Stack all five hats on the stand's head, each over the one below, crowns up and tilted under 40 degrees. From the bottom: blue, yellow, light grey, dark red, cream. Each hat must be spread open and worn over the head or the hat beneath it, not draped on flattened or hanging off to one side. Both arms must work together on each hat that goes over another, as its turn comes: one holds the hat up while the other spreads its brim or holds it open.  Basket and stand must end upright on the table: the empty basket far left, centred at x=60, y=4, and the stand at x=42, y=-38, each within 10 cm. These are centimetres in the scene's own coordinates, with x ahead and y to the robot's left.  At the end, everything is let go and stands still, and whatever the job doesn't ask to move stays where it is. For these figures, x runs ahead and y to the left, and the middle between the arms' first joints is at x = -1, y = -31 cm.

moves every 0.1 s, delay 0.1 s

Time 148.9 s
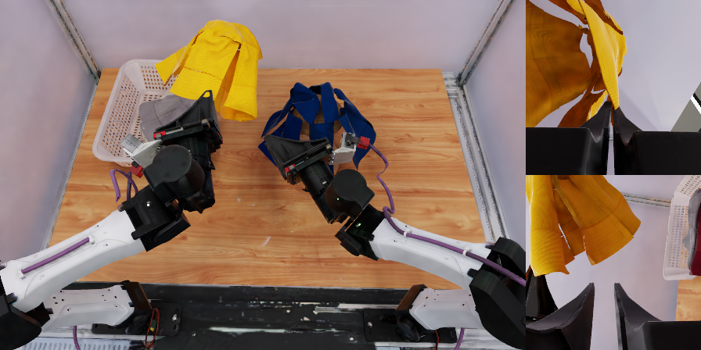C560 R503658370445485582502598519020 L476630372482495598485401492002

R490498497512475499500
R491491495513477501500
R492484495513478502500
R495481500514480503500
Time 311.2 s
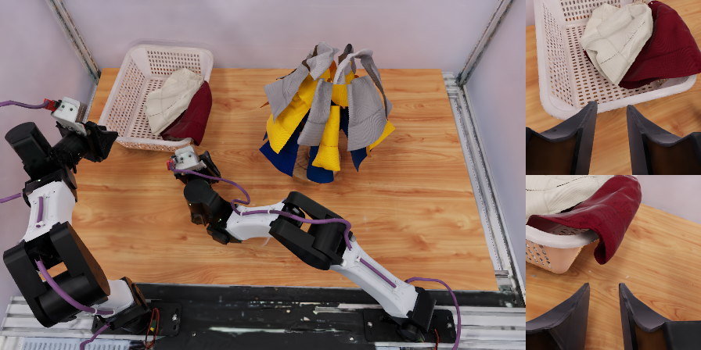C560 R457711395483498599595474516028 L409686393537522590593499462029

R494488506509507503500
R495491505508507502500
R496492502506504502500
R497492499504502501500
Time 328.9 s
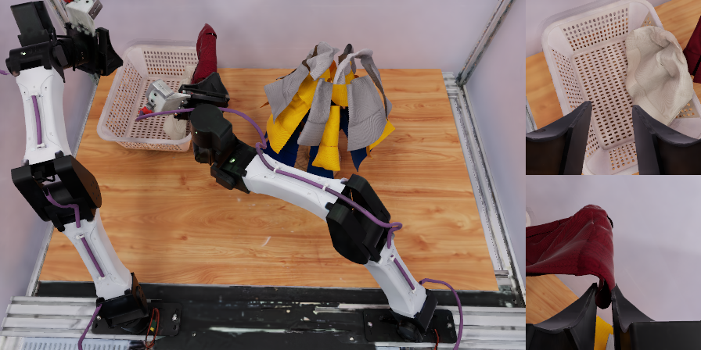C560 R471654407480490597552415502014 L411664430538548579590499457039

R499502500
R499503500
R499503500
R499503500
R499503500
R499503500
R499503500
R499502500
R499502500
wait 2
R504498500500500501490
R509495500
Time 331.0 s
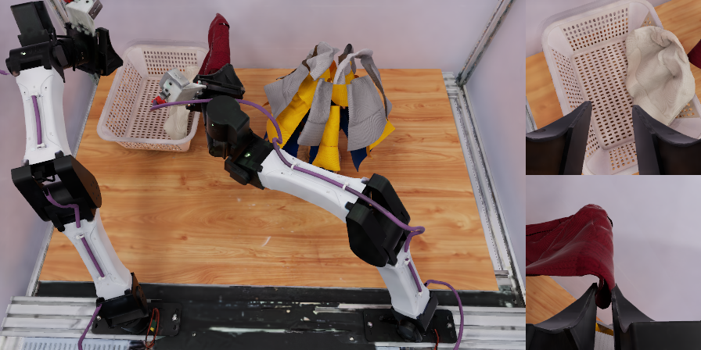C560 R479646406481488597556417501014 L411664430538548579590499457039

R509474493499500499490
R506470490499500497490
R502464486500500496490
R500456482501500496490
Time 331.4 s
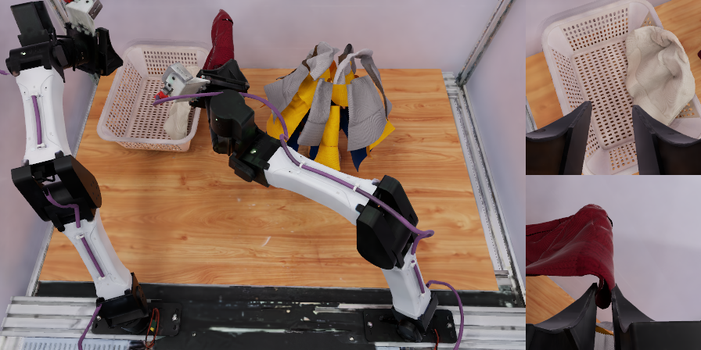C560 R481643405481490598555416503014 L411664430538548579590499457039

R502460485502501498490
R502469486
R504480490
R505486494
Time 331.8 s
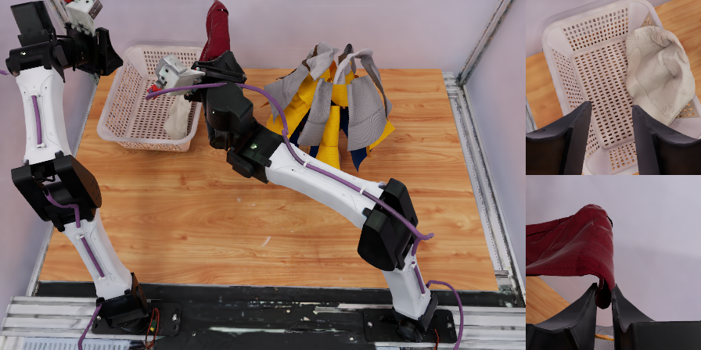C560 R480636403479490597554416503014 L411664430538548579590499457039

R505487495
R506486495
R505486495
R504488496
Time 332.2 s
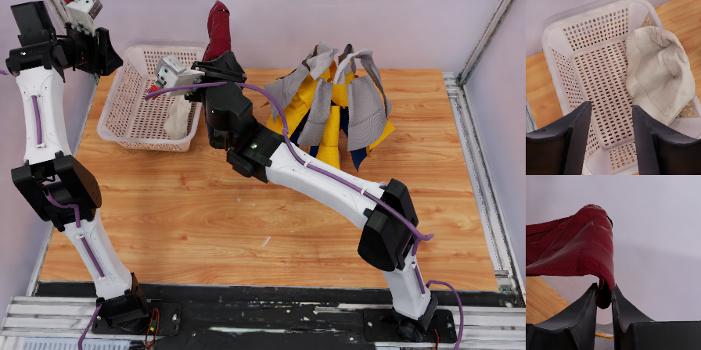C560 R481635402480490597552415502014 L411664430538548579590499457039

R502491496
R501495498
hold
R499502501
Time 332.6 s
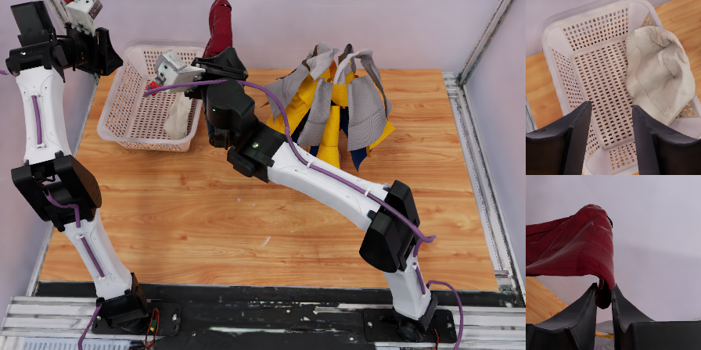C560 R481632401481489598553415501014 L411664430538548579590499457039

R499503501
R499503501
R499502501
R499502501
R499502501
R499502501
R499502501
R499502501
R492496495501500494490 L498499486504499497500
R485489489503501489490 L496498471509498495500
R482486486503501486490 L495497463511498494500
R476490484504501483490 L491479460519497494500
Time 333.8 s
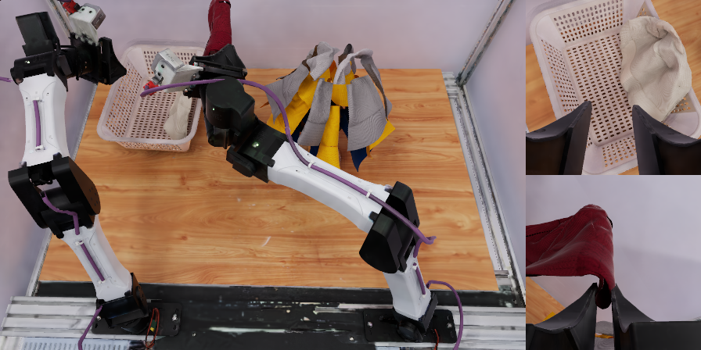C560 R481627399480487597551414499014 L413670425540549577590495457039

R472504488503502478490 L487467464525497495500
R472515493501503476490 L490474466523498495500
R472520495501504473490 L494480465522499494500
R473519494501504472490 L497483464522499493500
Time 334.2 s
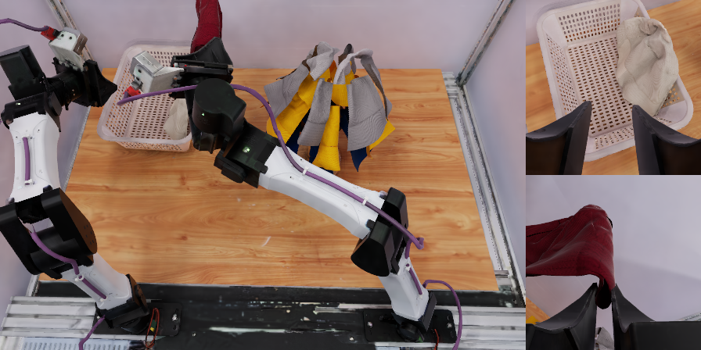C560 R475620393479484596538408493014 L410665411538532587592498460039

R477517495502503475490 L499488466518500493500
R477516494503503475490 L505487464519501493494
R476517494503503474490 L510485464521502494494
R477517495503503476490 L513492465519502494500
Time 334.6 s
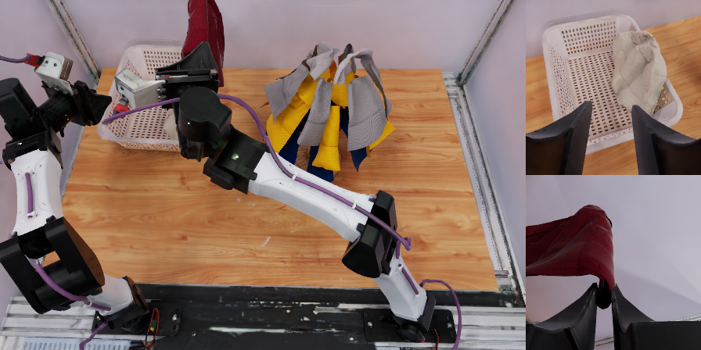C560 R472620389478485596519402489014 L411665400539515591592497461035

R475517494503503476490 L516492464519503493500
R476517494503503476490 L516490466519503493500
R477516495503503477490 L516493467518502493500
R481517498502502482490 L511493476514501495500
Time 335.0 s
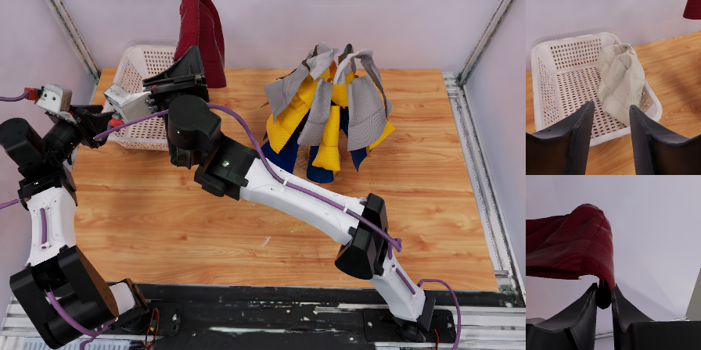C560 R468619387478484596503401485014 L416665391542500591591497458034

R482518499501502483490 L509492479512501496500
R482519500501501485490 L506494482510500496500
R482519499501501486490 L506501481508500496500
R481520499500501486490 L505502482507499496500
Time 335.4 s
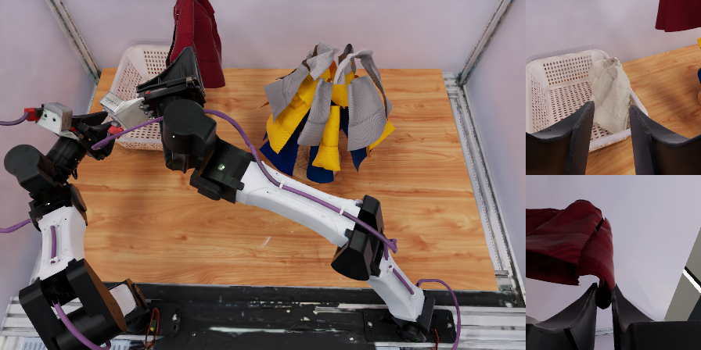C560 R466618385477484596491402482014 L420663384545487589589499455034

R481520499500501488490 L503502485506499496500
R482520501500501489490 L501502487505498496500
R483521501500501489490 L500503488504498496500
R483521501500501490490 L500505489504498496500
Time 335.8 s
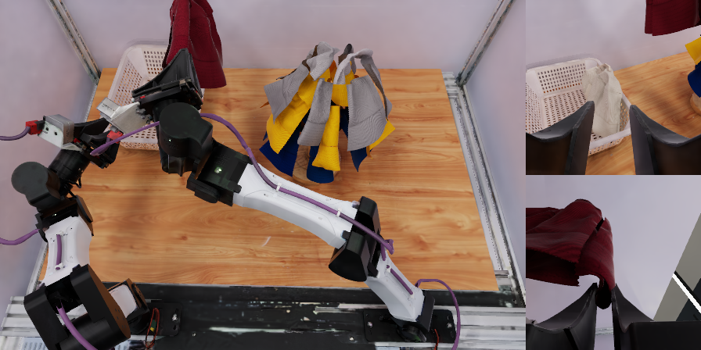C560 R465618384477484596484403480014 L423662380546481587588500453034

R483520501500500490490 L500506489503498496500
R484520501499500491490 L499506491502498496500
R485519502499500493490 L498505493501498497500
R486520502499500494490 L497505495500497497500
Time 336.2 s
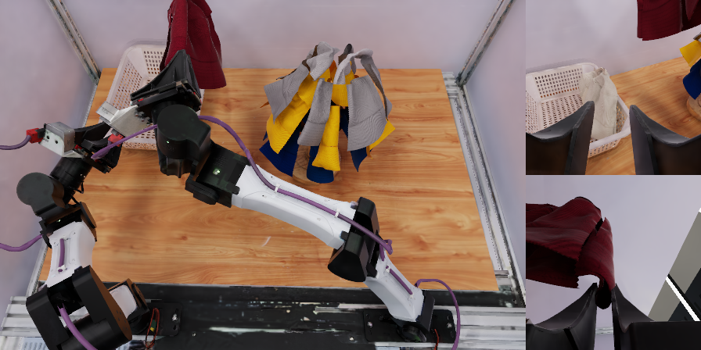C560 R464618384477485596480404480014 L424662378547478585588501452034

R486520503499500495490 L496507497499497497500
R485521503499500494490 L495509498498497497500
R486520503499500495490 L495511499498497496500
R490514502499500497490 L494511499498497496500
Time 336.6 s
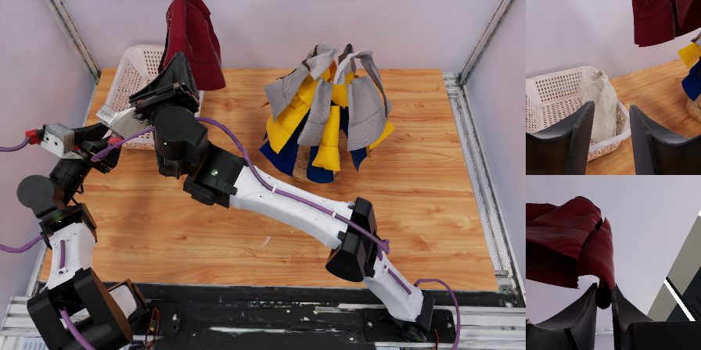C560 R462623384476486596476405480014 L424661378547477585588502452034

R497504500 L495509499498497497500
R503495499 L495505500499497498500
R505491499 L496501501
R505492499 L497501501
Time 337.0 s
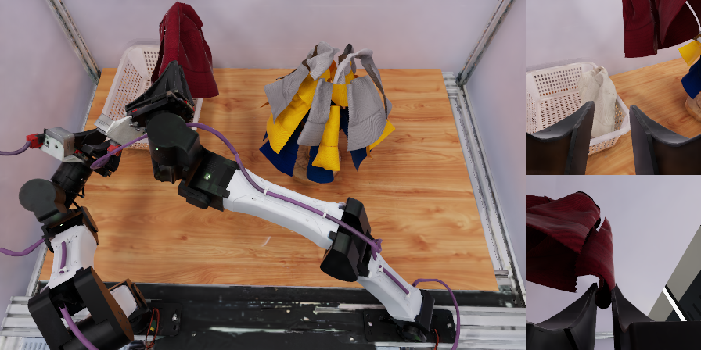C560 R459626384475488596474405481014 L424663377546477586588500453034

R505493499 L497500501
R504495499
R503496499
R503496500
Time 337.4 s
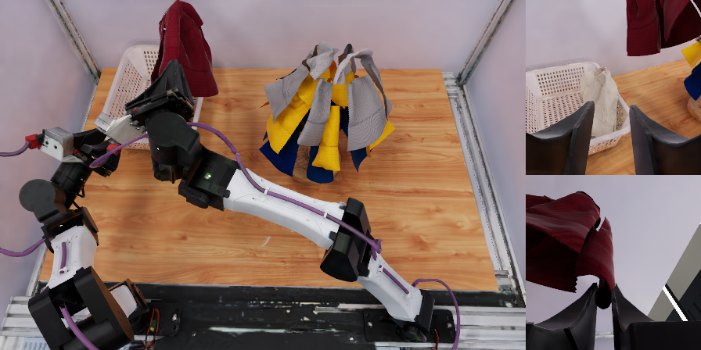C560 R460625384476487596475405481014 L423663377544477587589499455034

R503496499
R503496499
R510499496495497501490 L509510493497497501500
R516502492489494502490 L517520485495494502500
R517503491488494501490 L519521484495494502500
R518504489485492503490 L522524484493493504500
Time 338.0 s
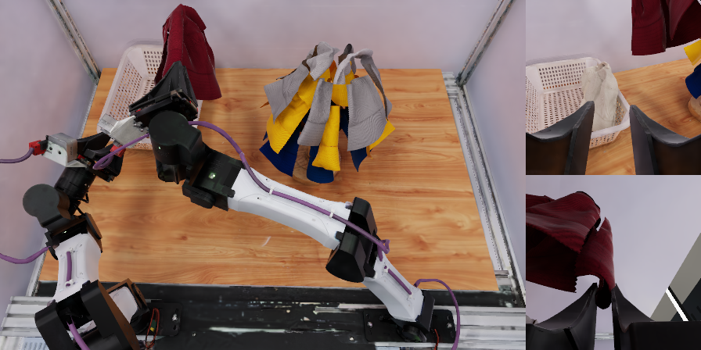C560 R464624383474493596475404486014 L427666373541478589591499458034

R515511488483491503490 L520532487490491503500
R507522491484491499490 L515534491489492502500
R506530491481490498490 L519537490489490502500
R508533490479489497490 L520534491490488502500
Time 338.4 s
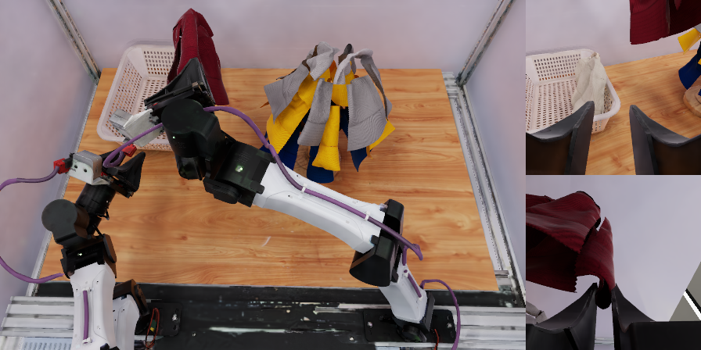C560 R470621379469501595482402495014 L433669367536481591593501464034

R505531492482491497490 L517532494490490501500
R509528491482491498490 L516529495491489502500
R510525490482492499490 L508523499493486503500
R510525491482492499490 L513524498493487503500
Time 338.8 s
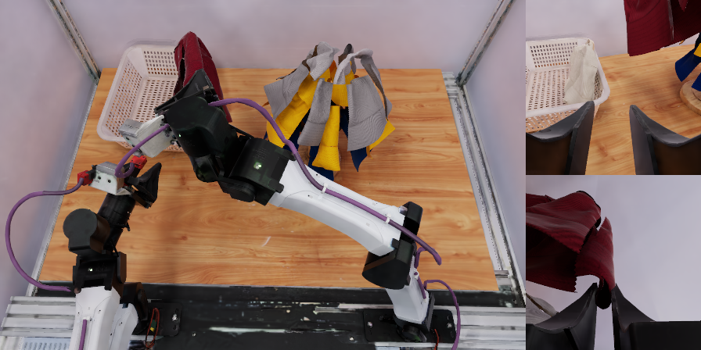C560 R472625375459516590481402508014 L442676365530487594595498469034

R508521495486494499490 L509516498496490503500
R506516499491497499490 L500511500497488503500
R504511502494499500490 L498507501499488503500
R503508503496500500490 L504505499499491503500
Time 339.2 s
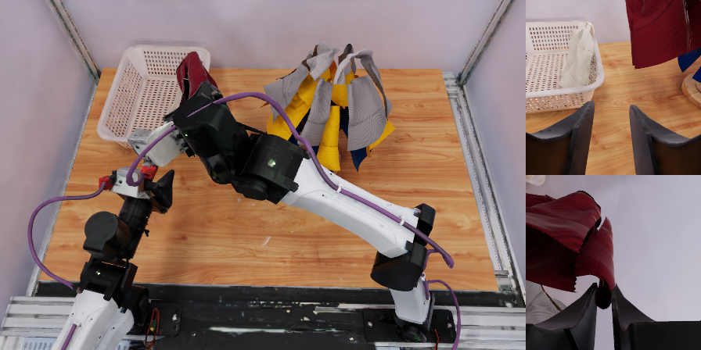C560 R474629373455525586479404517014 L446681364523491597597497477034

R503507504497501500490 L508505498500494503500
R503505504 L504503499500494503500
R503503504 L504502499501494502500
R502502503 L506499499502496502500
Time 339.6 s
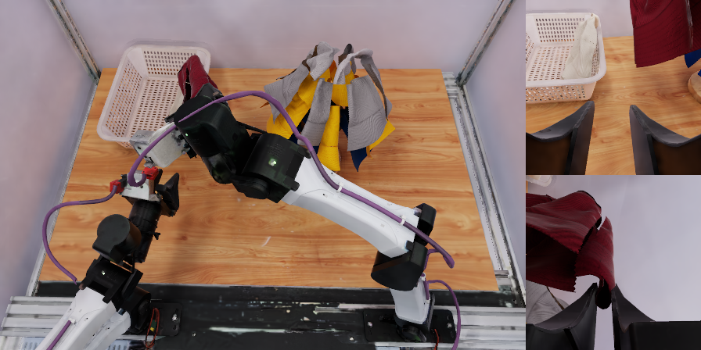C560 R475630373456527586478404519014 L448684363518494598598498482034

L508498499502497501500
L506496500502498501500
L504494500503499501500
L503493500503500501500
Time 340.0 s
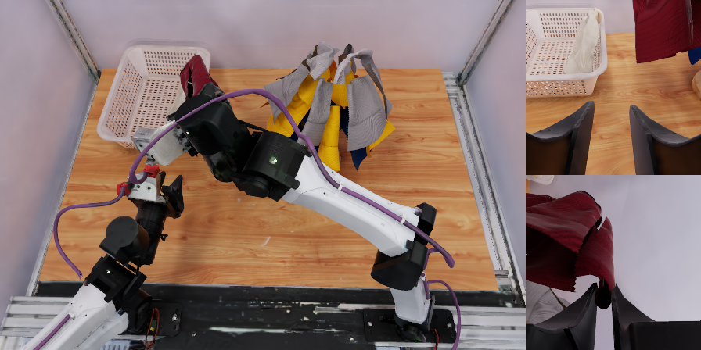C560 R475630374456527586479404520014 L449685362515495599599499485034

L504493500503501501500
L506494500503502501500
L507494500503503501500
L506495500502503501500
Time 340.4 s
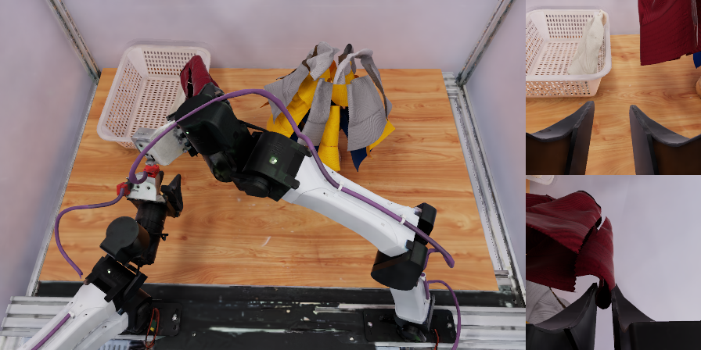C560 R475630374456527586479404520014 L449684362513494599599499487034

L504497500
L503498499
L502499499
hold
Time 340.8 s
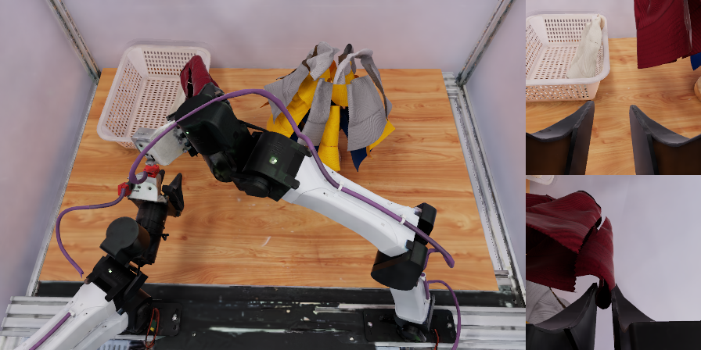C560 R475630374456527586479404520014 L450683362514492599599500486034

hold
hold
L509500503501495505500
L517500507502490509500
L523501510503485513500
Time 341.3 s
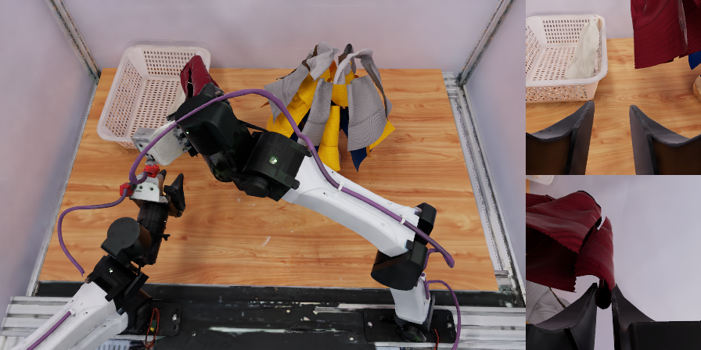C560 R475630374456527586479404520014 L454685363516494599599504485034

L516496513505478514500
L505481513510475510500
L501468512513475505500
L500463511514478501500
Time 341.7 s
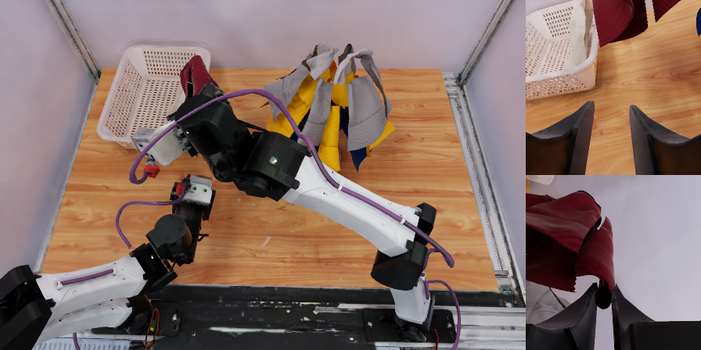C560 R475630374456527586479404520014 L463693366505499600596529495034

L496464507512483496500
L497473505509486497500
L498477503507488497500
L503482504505490499500
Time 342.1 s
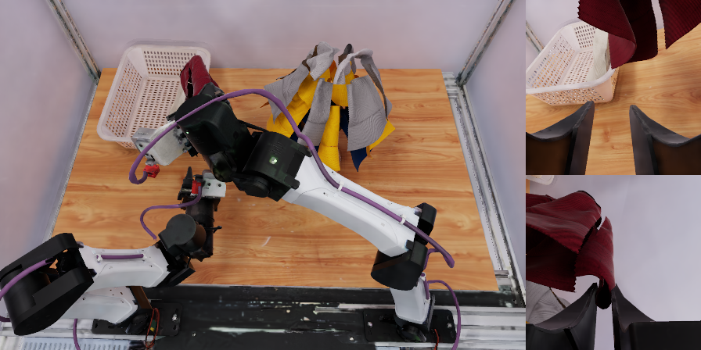C560 R475630374456527586479404520014 L463688368492490599595531511034

L506487504504491501500
L505487504504491501500
L506489504503491501500
L503489503503493500500
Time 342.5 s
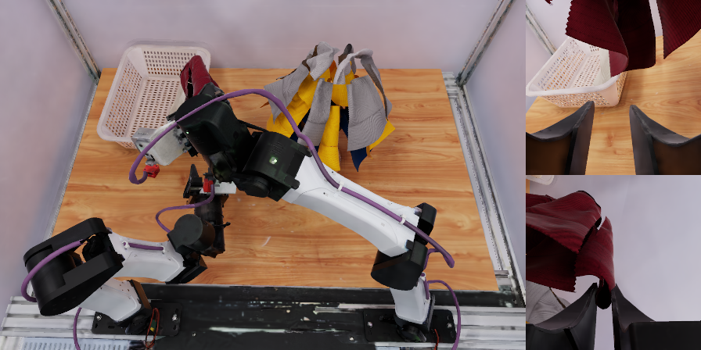C560 R475630374456527586479404520014 L466687369486487598592535517034

L501488502502495498500
L499490501502497497500
L500491501501498497500
L501492501501499497500
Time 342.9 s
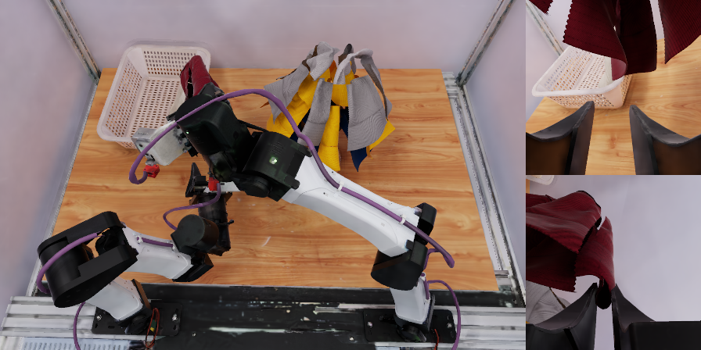C560 R475630374456527586479404520014 L465686369484486598591535521034

L502493501
L502494501
L501496501
L500498500
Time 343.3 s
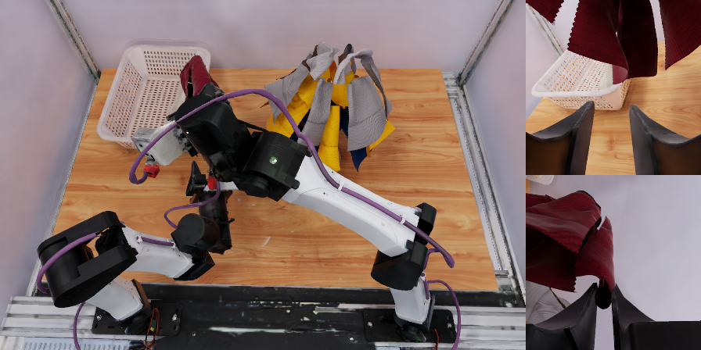C560 R475630374456527586479404520013 L466684369482485597592533522034

hold
hold
hold
hold
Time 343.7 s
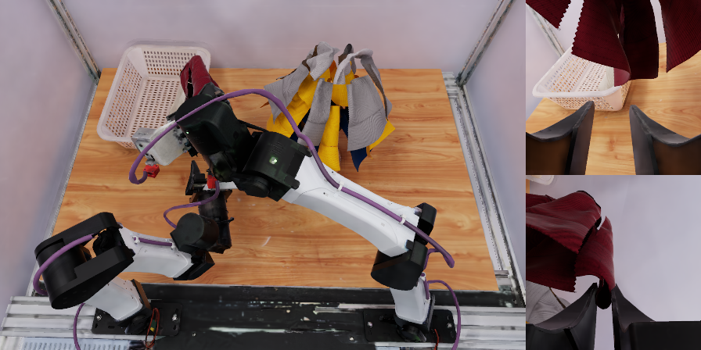C560 R475630374456527586479404520013 L466684369482485597592533522034

hold
hold
hold
L501497499502503493500
L501494497503507487500
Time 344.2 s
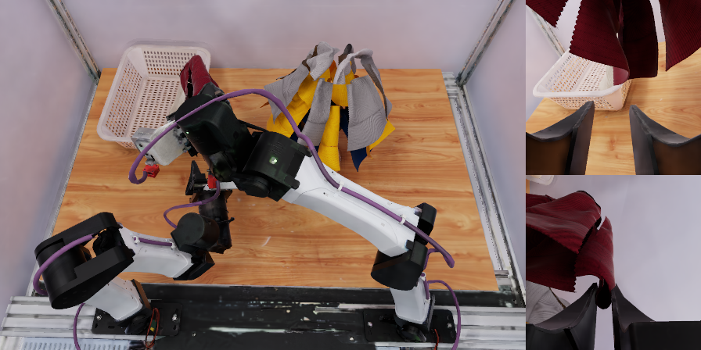C560 R475630374456527586479404520013 L466684369482486597592533522034

L501491496505511481500
L502491495505513479500
L503497495504515480500
L505502496503516482500
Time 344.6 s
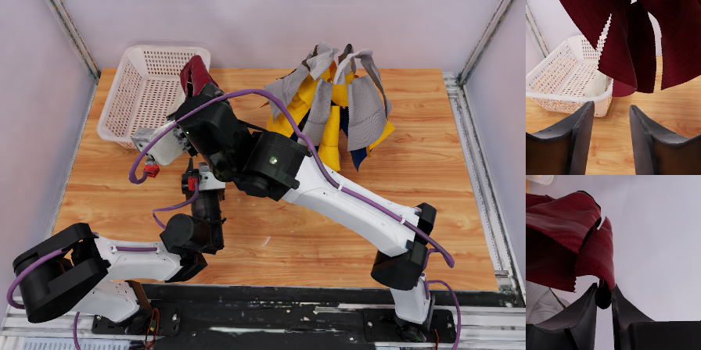C560 R475630374456527586479404520013 L466678368487482598598509515034

L505504496503516483500
L504504497504516482500
L504504497504515482500
L504503497504516482500
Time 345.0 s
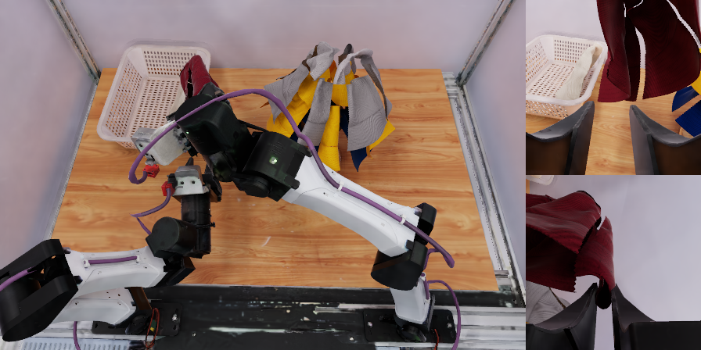C560 R475630374456527586479404520013 L466675366494479598599490503034

L504501496504516481500
L504501496504516481500
L505505497502512487500
L505509499500509494500
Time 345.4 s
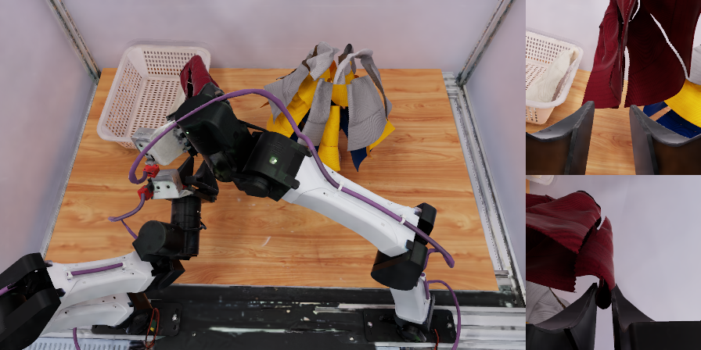C560 R475630374456527586479404520013 L467671365502473596594467489034

L504512500499506500500
L502513500499504502500
L500513500499502503500
L500514500499501504500
